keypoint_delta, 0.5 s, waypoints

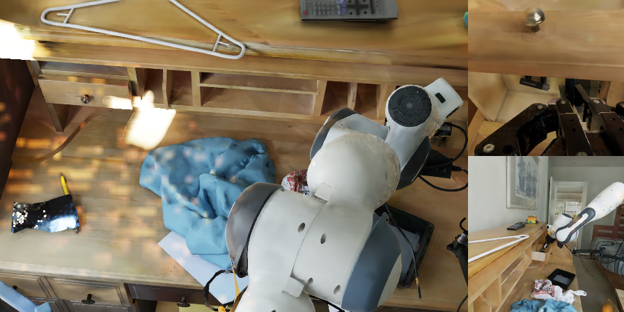R 392 1126 814, 33 83 44, -94 22 27, 10. Camera 1352, 0 83 56, 100 0 0

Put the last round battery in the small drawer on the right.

R524519517502495504522491503
